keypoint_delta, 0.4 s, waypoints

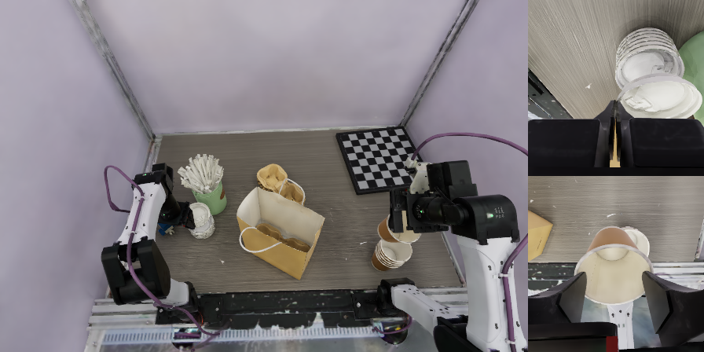R 337 647 289, -4 88 48, 100 2 5, 68. L -265 820 365, 0 100 -2, 15 2 99, 2. Camera 940, -2 83 56, 100 3 0

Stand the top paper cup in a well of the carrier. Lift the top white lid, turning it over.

R466468499479481516487484533 L501497500499500494500500503
